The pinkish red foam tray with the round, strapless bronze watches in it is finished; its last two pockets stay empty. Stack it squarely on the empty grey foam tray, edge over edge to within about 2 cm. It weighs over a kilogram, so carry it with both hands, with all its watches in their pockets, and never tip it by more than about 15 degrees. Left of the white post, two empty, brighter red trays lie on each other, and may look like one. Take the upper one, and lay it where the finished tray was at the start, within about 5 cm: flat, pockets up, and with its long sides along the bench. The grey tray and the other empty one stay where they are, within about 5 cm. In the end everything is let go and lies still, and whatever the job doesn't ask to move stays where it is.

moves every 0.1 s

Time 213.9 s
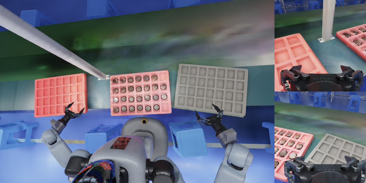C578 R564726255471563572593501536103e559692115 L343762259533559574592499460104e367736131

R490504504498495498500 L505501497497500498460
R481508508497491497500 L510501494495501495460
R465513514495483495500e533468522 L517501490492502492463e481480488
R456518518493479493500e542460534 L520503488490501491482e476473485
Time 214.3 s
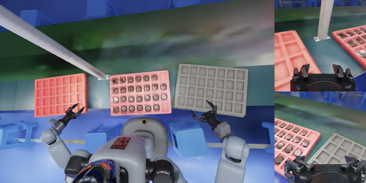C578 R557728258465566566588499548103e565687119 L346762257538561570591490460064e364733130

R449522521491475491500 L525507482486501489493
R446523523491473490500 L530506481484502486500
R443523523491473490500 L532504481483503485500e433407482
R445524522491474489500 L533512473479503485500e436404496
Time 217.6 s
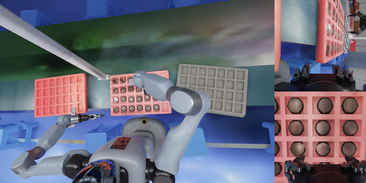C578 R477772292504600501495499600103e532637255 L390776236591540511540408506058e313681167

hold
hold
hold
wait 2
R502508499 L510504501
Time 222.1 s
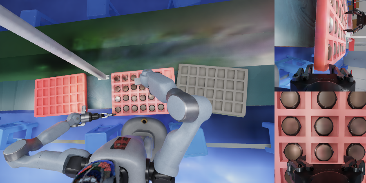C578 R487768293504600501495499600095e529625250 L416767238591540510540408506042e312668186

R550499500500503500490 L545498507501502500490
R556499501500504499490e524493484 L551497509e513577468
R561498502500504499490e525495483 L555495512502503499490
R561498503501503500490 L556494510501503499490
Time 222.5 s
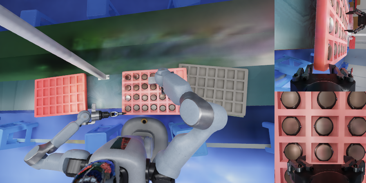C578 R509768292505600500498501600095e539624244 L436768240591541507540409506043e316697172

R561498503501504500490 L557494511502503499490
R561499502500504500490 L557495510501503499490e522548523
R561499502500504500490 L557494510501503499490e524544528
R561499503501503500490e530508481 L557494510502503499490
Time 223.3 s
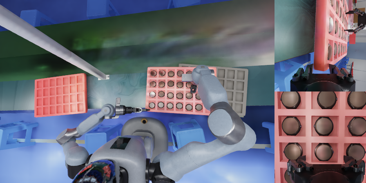C578 R560767294505600499506500600095e561628230 L484767248591541500541409502043e340734195

R561499503501504500490e522515486 L557495510
R561499503501503500490e521518488 L557496509501502499490
R560500503501503500490 L557496510501502499490e540512542
R561499503500504500490 L557496511500503499490e540506546
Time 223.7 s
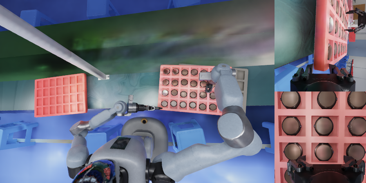C578 R584767294505600500509500600095e568634226 L506767251591541497541409500043e357743209

R561500503500504500490 L557496511
R562500502501504500490 L557496510501502499490
R556501501501504500490e512526500 L552497508501502499490e543501531
R550501503501503500490e509527502 L547498509e538495532
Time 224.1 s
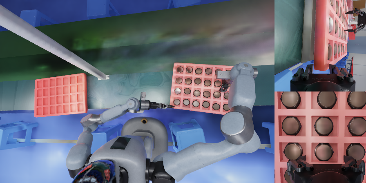C578 R607767294504600499512500599095e572643226 L527767254591541494541409499043e374745221

R535507505 L534504508501501499490
R525513503 L523510506
R512517502500502501490 L511510503500501501490e507492515
R505517502501501503490 L504506503500501502490e501489518
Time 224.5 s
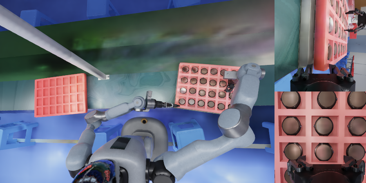C578 R615772295503600499514501599095e573651229 L535771255591542493542409498043e381743227

R501510504 L501500504
R501503503 L502498502
R502500502 L502496501
R501500503 L502496501
R501500502 L502496501
R502500502 L502496501
R502499502 L502496501
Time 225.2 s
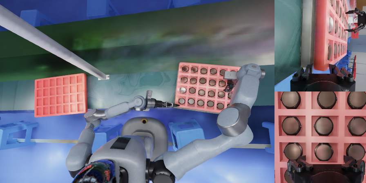C578 R615774295501600500514500599095e573653230 L535772255590543493543410498043e381742229

R501499502 L502496501
R501500501 L502496500
L502497500
L501497500
L501498500
L501498500
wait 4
L500499499500500500514
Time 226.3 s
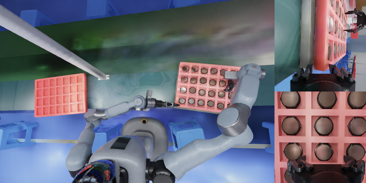C578 R615774295502600500514500599095e573653230 L535772256590542493542409498043e381742230

L500499499500500500508
L500499499500500500507
L499501498
L499502499
L499501499
R500502500 L496500498
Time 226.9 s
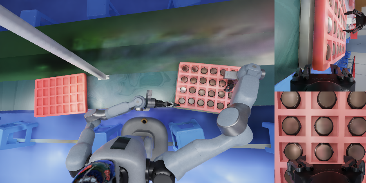C578 R615774295501600500514500599095e573653230 L535771256590542493542409498051e380742230

R500505500 L492499497
R501505501 L484500497
R502503501 L479500496e477492502
R502502501 L476496495e474490502
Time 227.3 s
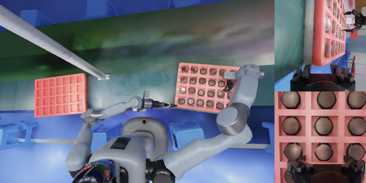C578 R614776295501600500514500599095e573654230 L530771255590542493542409498051e375740229

R502501500 L475495494
R502500500 L477498496
R502500500 L482496496
R502500500500500499514 L490499497
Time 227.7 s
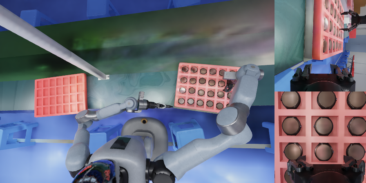C578 R614776295501600500514500599095e573654230 L522766253591541493541409497051e367738228

R502500500500500499509 L495503499
R502500500500500499508 L497506500
L497506500
R501501498 L497506500
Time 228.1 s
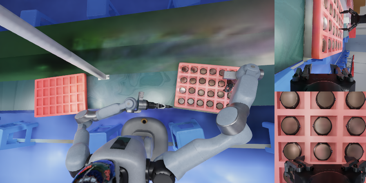C578 R615776296502600501514499599102e572654230 L521766253591541493541409497051e366737228

R501501498 L497507501
L498505501
L499504501
L499503500
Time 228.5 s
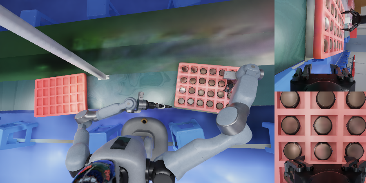C578 R615776296502600500514499599102e572654230 L521767253591542493542409498051e366737228

L499502500
hold
hold
hold
R499490500 L490495499503501500485
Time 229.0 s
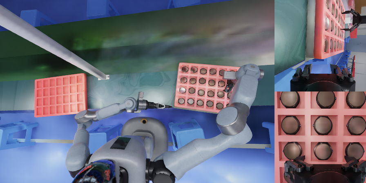C578 R615775296502600500514500599102e573653230 L520768253590542493542409497049e364737227

R499479500 L479489499506503500485
R498464500501501501500 L464478498511505499490
R497457496501502502500 L455470499515506498500
R493453483502505506500 L445472500516508499500e447460495
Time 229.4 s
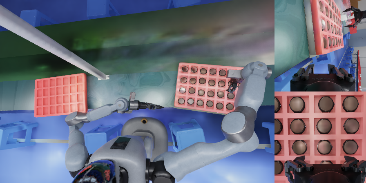C578 R615764294502600500515500599102e574647226 L506763252590544494542411483037e353731225

R488453471503507509500 L440474500517509500500e446453493
R486456462504509511500 L435482506517508502500
R482457461504509512500e521492428 L436487505516508503500
R482461465504508512500e517499434 L436492511516508503500
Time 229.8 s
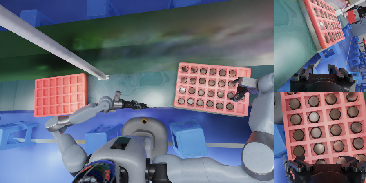C578 R611744277487599504529500596102e582639200 L477756254587548494541421455037e330710217

R483464471505507511500 L436494513515507503500e465452478
R487472478504506508500 L435497514515506504500e469451476
R490479484503504506500 L434497514515507505500
R493489493501501503500e495486494 L435496513515507505500
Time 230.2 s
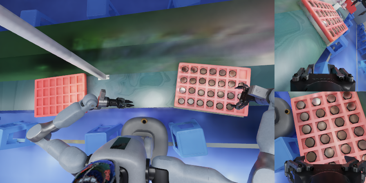C578 R607734269477597509537500593102e585639184 L449756258583555496539436434037e318693206

R497496499e493483505 L434498515515506505500
L434497515514506504500
R499502499 L433498515513507505500
R498500501 L432498516512506506500
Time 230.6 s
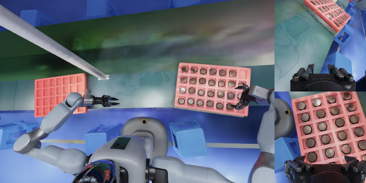C578 R607733268477597509537500593102e583635185 L422756262579562499536453419037e313681194

R499500502e494489507 L433498516511506506500
Re493487509 L432498515511506507500
R502501498 L432498515510505507500
L432497514509505508500
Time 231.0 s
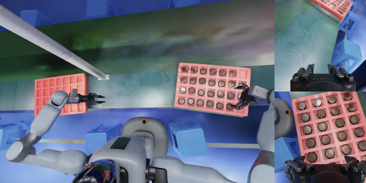C578 R607733268477597509536500593102e582633187 L398756266573568500532467411037e312675187

L432498514508506508500
Re493488508 L431497514507505509500
Re493487509 L430499513507505509500
R501500498 L431498512506505510500
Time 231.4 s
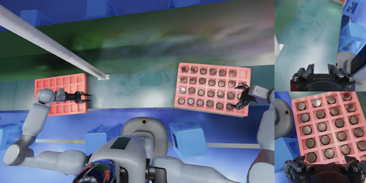C578 R607733269477597509536500593102e580630189 L366756269562578501525481405037e312673184

L430498511505504511500
L431497512505504511500
L430498511504504511500
Re494490508 L432498510503504511500
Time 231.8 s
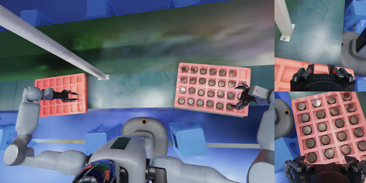C578 R606733269477597509536500593102e580630189 L338757272548588501521490403037e312673185

Re493490509 L432498510503504511500
R501501499 L432498510503504511500
L431498510503504511500
L430497509502504511500
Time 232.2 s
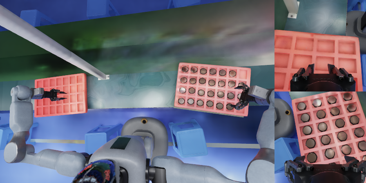C578 R606733268477597509536500593102e579628191 L312758274534594502515496401037e312673190

L427496511502505512500
Re495492507 L426501510503504512500
Re494492507 L435507507503501508500
R502500498 L456514501500500504500
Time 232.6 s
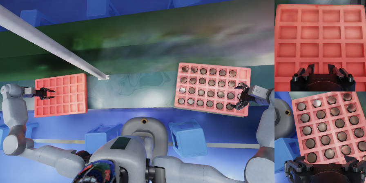C578 R606733269477597509536500593102e578626192 L288759277522598503509501400037e313670198

L470515500
L485509500
L493503499
hold
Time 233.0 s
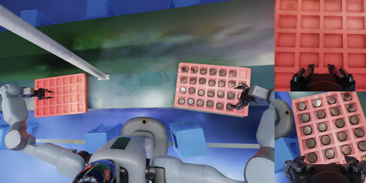C578 R606733268477597509536500593102e578626193 L280763276520598502510500401037e315671204

hold
hold
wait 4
L502507500
L504515499
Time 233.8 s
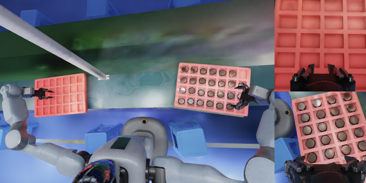C578 R607733268477597509536500593102e577626193 L281764277520598503510501401037e315671204

L505522497
L506524497
L505521497
L505517499
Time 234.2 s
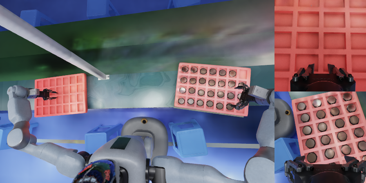C578 R607733268477597509536500593102e577626193 L282773276520598503510501401037e315673204

L504513500
L503512500
L502507500500500500463
L501502500500500500463
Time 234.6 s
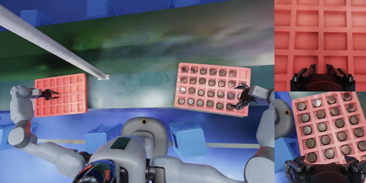C578 R607733268477597509536500593102e577626193 L283776276521598502510500401027e315673205

L501501500501500500473
L501502500500500500487
L501502500500500500487
L501502500500500500487
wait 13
L501494499
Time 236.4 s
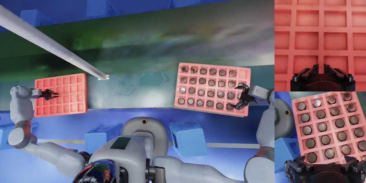C578 R607733268477597509536500593102e577626193 L283776276521598503510501401014e315673204

L501487499
L505479496
L509475496
L511480494
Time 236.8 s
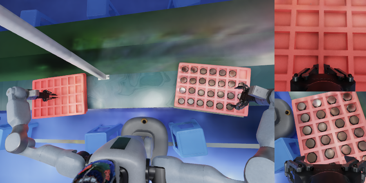C578 R607733268477597509536500593102e577626193 L284770274520598502511500401014e313672199

L512486495
L509492498
L505496501
L502498502
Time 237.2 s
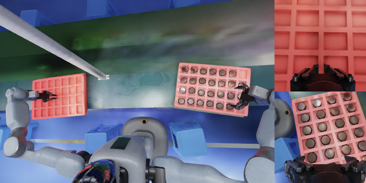C578 R607733268477597509536500593102e577626193 L287767272521598503510501401014e313671195

L500498502
L500498502
L500498501
hold
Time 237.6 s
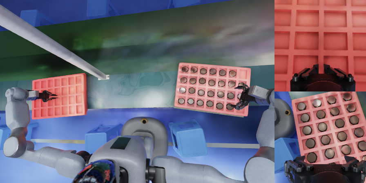C578 R607733268477597509536500593102e577626193 L287766272521598503510501401014e313671195

hold
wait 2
L508500494
L517501489
L530502481
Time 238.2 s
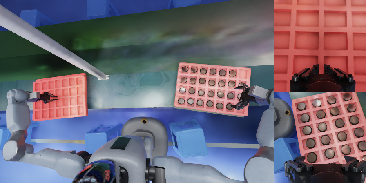C578 R607733268477597509536500593102e577626193 L291766269520598503512501401014e312671188

L540501478
L550502473
L557502473
L562502476500503500490
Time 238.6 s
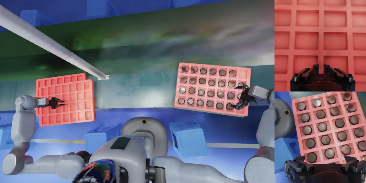C578 R607733268477597509536500593102e577626193 L309767258520598503512501401014e312672172

L564502479500503500490
L566502485500503499490
L565503488e501490493
L565502493e500489502
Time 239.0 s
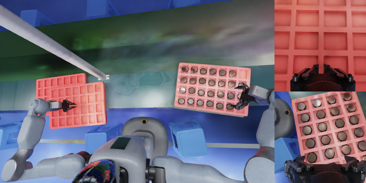C578 R607733268477597509536500593102e577626193 L334768254520598504511501401014e313671166

L564503493
L565503496
L566502498500503500490
L565503498499503500490
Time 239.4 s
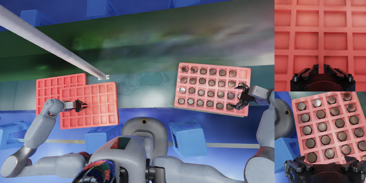C578 R607733268477597509536500593102e577626193 L358768254519598503510501401014e312671173

L565503499
L564503499
L564503499
L563503499
